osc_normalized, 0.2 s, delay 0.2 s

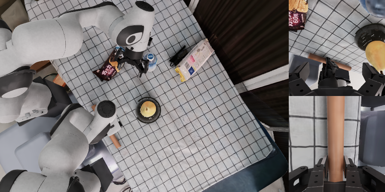R 227 -17 26, -22 -2 -97, -97 -4 22, 25. L 449 97 189, -45 -37 -81, 60 -80 4, 85. Camera 394 -125 1347, 5 8 -100, 87 -50 0

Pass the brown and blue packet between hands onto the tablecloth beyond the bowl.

[-0.003, 0.001, 0.000, 0.000, 0.000, 0.000, -0.09, -0.063, 0.189, -0.183, -0.009, -0.261, -0.056, -1.00]
